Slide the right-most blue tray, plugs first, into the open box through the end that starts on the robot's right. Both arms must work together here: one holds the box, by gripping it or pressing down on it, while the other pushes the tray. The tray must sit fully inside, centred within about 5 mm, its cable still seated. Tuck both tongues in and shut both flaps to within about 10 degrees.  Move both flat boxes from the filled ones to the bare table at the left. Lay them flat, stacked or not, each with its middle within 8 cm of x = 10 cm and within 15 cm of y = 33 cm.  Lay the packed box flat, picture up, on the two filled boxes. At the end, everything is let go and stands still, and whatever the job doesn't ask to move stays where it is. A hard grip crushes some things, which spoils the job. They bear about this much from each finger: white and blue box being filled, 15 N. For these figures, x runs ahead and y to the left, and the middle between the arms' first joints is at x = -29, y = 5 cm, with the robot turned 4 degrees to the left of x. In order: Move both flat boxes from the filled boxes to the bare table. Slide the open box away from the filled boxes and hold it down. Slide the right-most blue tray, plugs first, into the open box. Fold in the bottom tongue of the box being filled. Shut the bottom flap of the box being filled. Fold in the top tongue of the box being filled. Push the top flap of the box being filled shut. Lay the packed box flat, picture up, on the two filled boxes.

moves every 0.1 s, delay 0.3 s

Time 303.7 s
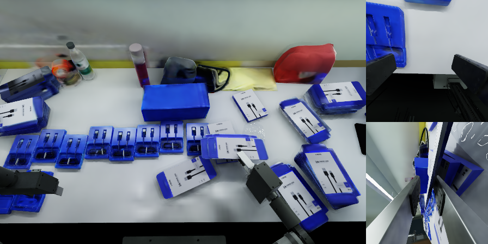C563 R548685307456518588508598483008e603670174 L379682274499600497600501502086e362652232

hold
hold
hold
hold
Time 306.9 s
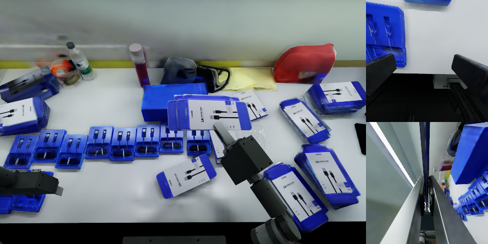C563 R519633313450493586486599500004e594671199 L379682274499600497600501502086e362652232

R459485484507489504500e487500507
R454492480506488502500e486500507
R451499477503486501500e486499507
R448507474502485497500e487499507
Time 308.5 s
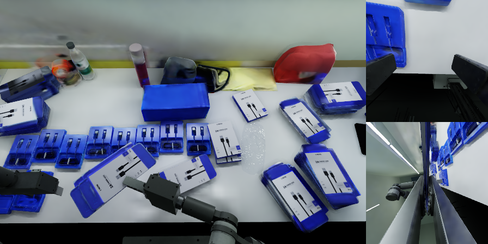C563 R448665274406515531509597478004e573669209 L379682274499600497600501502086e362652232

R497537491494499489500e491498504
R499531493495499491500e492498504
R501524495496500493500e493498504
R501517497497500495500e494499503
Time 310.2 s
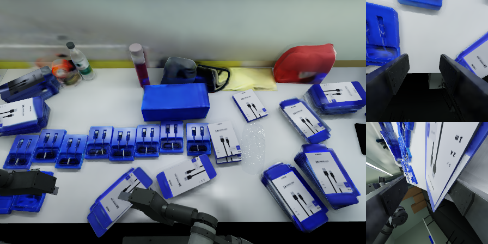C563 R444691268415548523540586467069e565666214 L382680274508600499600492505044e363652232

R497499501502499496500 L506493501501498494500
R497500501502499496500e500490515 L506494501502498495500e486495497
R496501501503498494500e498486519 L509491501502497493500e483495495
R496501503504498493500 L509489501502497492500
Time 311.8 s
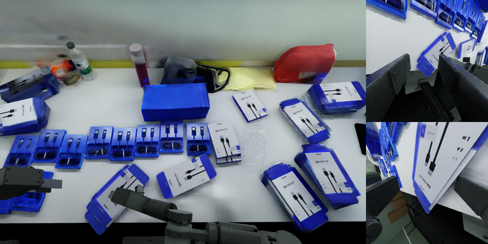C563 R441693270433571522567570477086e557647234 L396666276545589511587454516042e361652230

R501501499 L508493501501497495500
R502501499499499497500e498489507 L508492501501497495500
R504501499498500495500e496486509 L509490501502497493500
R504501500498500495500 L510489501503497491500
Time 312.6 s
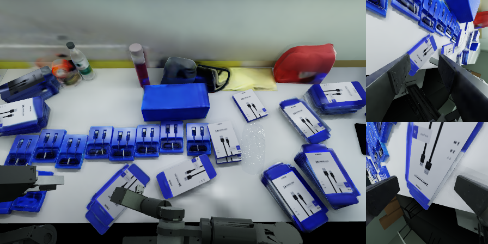C563 R443694269442579519575561474086e554640239 L402658277560577519575437520042e385652236

hold
hold
hold
R500499503501500501500e502501500
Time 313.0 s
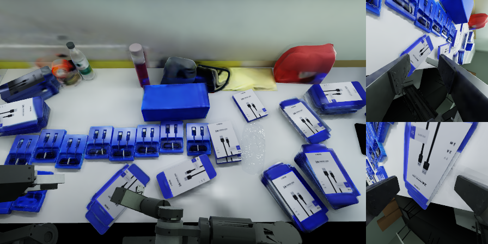C563 R444694269444581518576559474086e553639239 L403657277563575520572434520042e386652237

R500496512503502503500e505501502
R500490524506504504500e508500504
R502485534509505506500e511499505
R503478541512506509500e516499507
R504472545514505510500e519498508
R504466544515504511500e520497508
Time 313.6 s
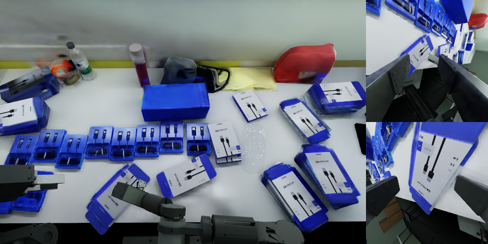C563 R444690278440575527571566475086e556639241 L403657277563575520572434520042e386652237

R504461540516502513500e523497508
R505458533516499513500e526496508
R506458523516496512500e527495508
R506459512515493511500e529494507
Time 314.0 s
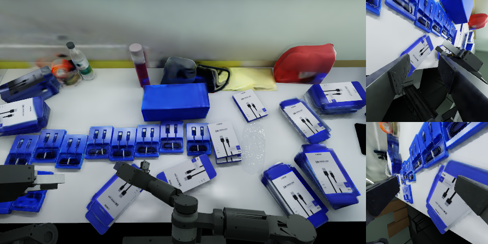C563 R445678294432559544559579484086e563638243 L403657277563575520572434520042e386652237

R507465500514490509500e530493506
R508472489513488507500e530493505
R510481480511486504500e530493503
R512492473509484501500e529492502
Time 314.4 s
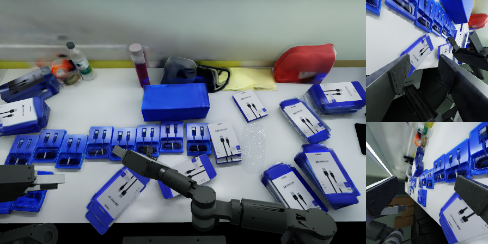C563 R447661302420535549544590507086e575636246 L403657277563575520572434520042e386652237

R514502469506484498500e528491501
R517511466505484495500e526491500
R520517466503485494500e525492499
R523523469502487493500e523494497
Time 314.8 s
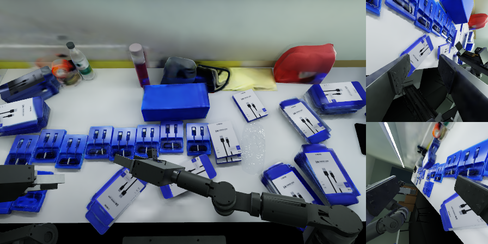C563 R451654292409524535535589529086e587633248 L403657277563575520572434520042e386652237

R524525472501489492500e520496496
R523525477501491491500e517496497
R520521482501493492500e513496498
R516516487500495494500e510497498
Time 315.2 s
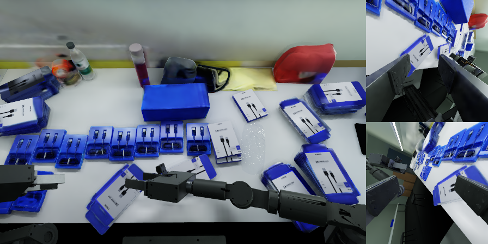C563 R461663277407533514536585539086e598629247 L403657277563575520572434520042e386652237

R510510493500497497500e506498499
R504504498e502499500
hold
hold
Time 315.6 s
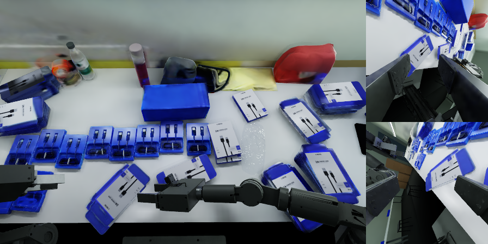C563 R467670271409541508540581543086e602628246 L403657277563575520572434520042e386652237

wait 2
R499499499e499499501
R498498496501497499500e498499501
R497496492502495499500e497501501
R495494489503493499500e496502501
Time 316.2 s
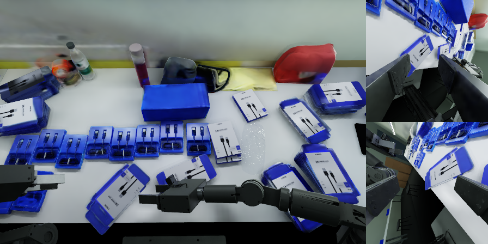C563 R468670270409541507540581543086e602628246 L403657277563575520572434520042e386652237

R495495487504492498500e494502501
R496497486505491497500e493503501
R498500487506490495500e492504501
R501504490506491493500e491504501
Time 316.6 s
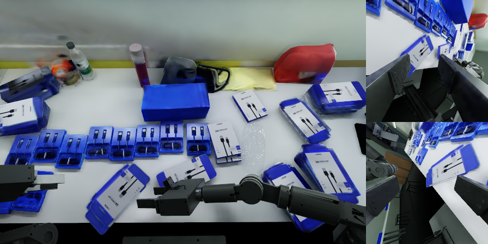C563 R466668266410543500537578550086e601628247 L403657277563575520572434520042e386652237

R505508495507492491500e490505501
R509512500507493489500e489506500
R513515507507496487500e488506500
R517518515506499485500e488506500
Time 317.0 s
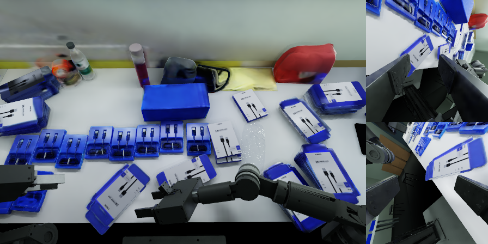C563 R467669262414551493537571560086e598629247 L403657277563575520572434520041e386652237

R522520522506501484500e488506500
R527521527505504483500e488507499
R532521532505508482500e488507499
R536520534504511482500e488507499
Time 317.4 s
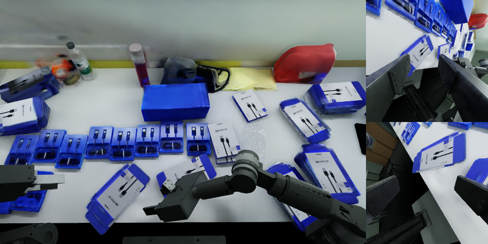C563 R473676267427568495547556568086e593632247 L403657277563575520572434520041e386652237

R539518535502513482500e488507498
R542516533501514483500e487507498
R544514529500516484500e489507498
R545512524500517484500e489506498
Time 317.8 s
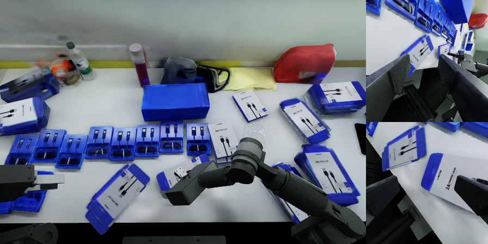C563 R488685280448585507569537563086e588634247 L403657277563575520572434520041e386652237

R543510519499516485500e489506498
R540508514498516487500e490506498
R537507510498515489500e492505497
R532505506498512491500e494505498
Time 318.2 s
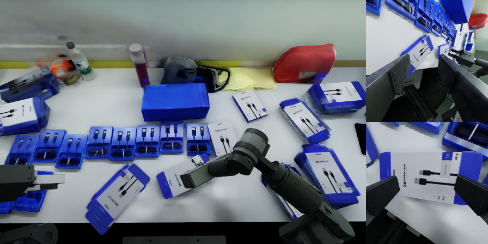C563 R509691293476596517590515541086e582637246 L403657277563575520572434520041e386652237

R525504503498510493500e495504498
R518503501499508495500e496502499
R510502500499505497500e497501499
R503501500e498500500
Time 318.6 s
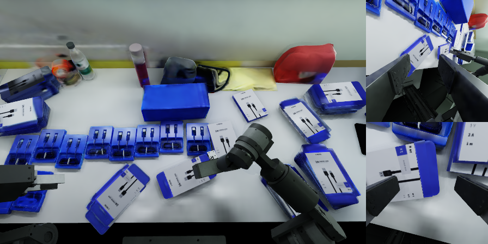C563 R522694296492598517597504524086e579639245 L403657277563575520572434520041e386652237

hold
hold
hold
hold
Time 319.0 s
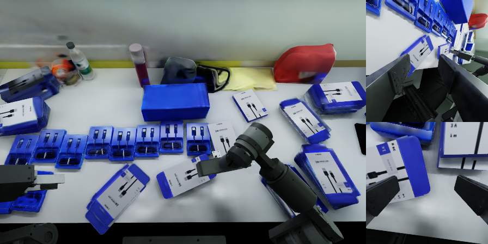C563 R526695296497599516598500518086e578640245 L403657277563575520572434520041e386652237

L501500502e500501499
L505502506500499500500e500502498
L510504511500497500500e500505496
L515506517499496500500e500507494
L521510521499496499500e500508493
L526513524499495499500e500510491
L532516525499495499500e500511490
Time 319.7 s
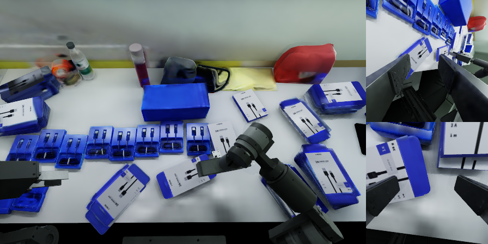C563 R526695296497599516598500518086e578640245 L407657282563575522571433523041e386654235

L537519525500495499500e501511489
L542523523500495499500e501512487
L546525521501496499500e502512487
L550527517502497498500e502512486
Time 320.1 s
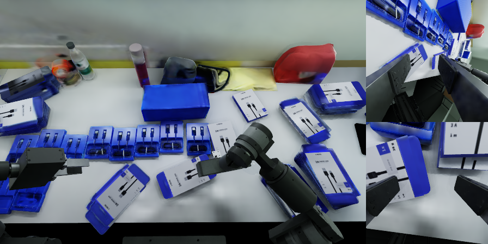C563 R526695296497599516598500518086e578640245 L419663292562574526568432528041e386657232

L554527511502497497500e503512485
L557527505502498496500e504512485
L559525499503500496500e504511485
L559522493503501495500e504510485
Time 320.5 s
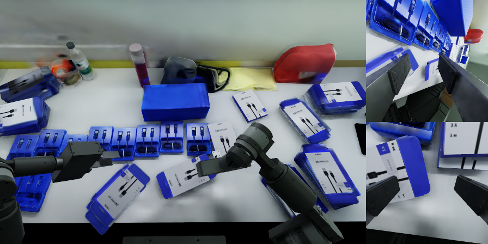C563 R526695296497599516598500518086e578640245 L439673300563571531564430531041e387662226

L558519487503502494500e505510485
L555515482503502494500e505509485
L550511479503502493500e504508486
L543508479503503494500e503507487
